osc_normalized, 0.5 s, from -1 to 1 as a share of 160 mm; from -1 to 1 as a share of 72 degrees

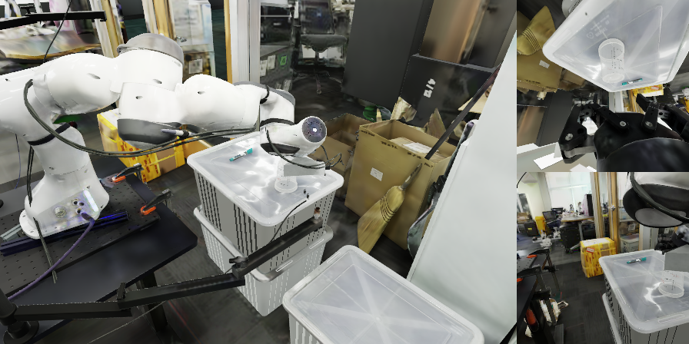R 660 -202 176, 44 61 -66, -80 59 1, 88. Camera -122 -879 792, 56 61 -56, 74 -67 1

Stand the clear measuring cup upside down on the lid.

[-0.002, 0.001, -0.001, 0.000, 0.000, 0.000, -0.99]
